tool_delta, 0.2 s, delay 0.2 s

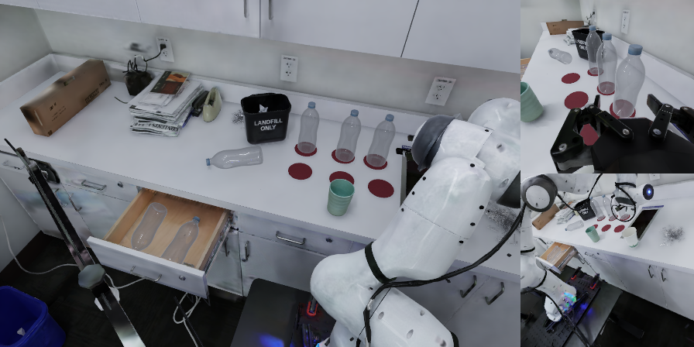R 494 744 902, -69 36 63, 67 -3 75, 87. Camera 893, 0 70 71, 100 0 0

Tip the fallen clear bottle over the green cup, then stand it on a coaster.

R529417537516471492501
